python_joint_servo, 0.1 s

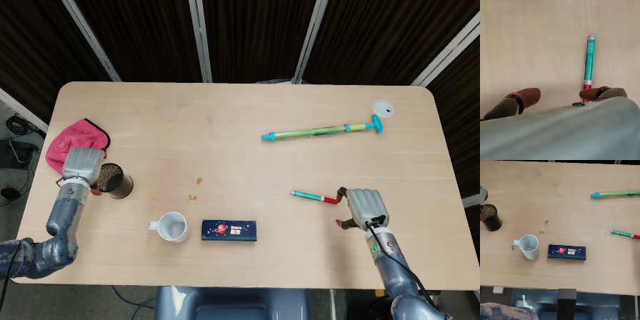R joints 14 -76 28 -107 -38 47 -59, 382 -276 126, 4 45 -89, 100 -7 1, 46, tips -6 92 122, -15 131 143, -20 84 86, -32 86 70, -46 89 58. L joints -59 -74 9 -91 16 60 40, 449 385 133, 0 0 -100, 100 7 0, 95, tips 4 71 136, 15 152 141, 21 81 89, 33 83 70, 50 84 62. Camera 217 -14 892, 36 2 -93, 5 -100 0
right.servo_j([0.244, -1.330, 0.496, -1.868, -0.671, 0.825, -1.022])
right.gripper.move(0.046)
right.move_thumb(-0.006, 0.092, 0.122)
right.move_index(-0.015, 0.131, 0.143)
right.move_middle(-0.020, 0.084, 0.086)
right.move_ring(-0.032, 0.086, 0.070)
right.move_little(-0.046, 0.089, 0.058)
left.servo_j([-1.023, -1.288, 0.155, -1.594, 0.282, 1.054, 0.706])
left.gripper.move(0.095)
left.move_thumb(0.004, 0.071, 0.136)
left.move_index(0.015, 0.152, 0.141)
left.move_middle(0.021, 0.081, 0.089)
left.move_ring(0.033, 0.083, 0.070)
left.move_little(0.050, 0.084, 0.062)

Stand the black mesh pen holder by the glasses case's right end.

right.gripper.move(0.045)
left.servo_j([-1.037, -1.298, 0.150, -1.577, 0.249, 1.052, 0.717])
left.gripper.move(0.101)
left.move_thumb(0.004, 0.072, 0.136)
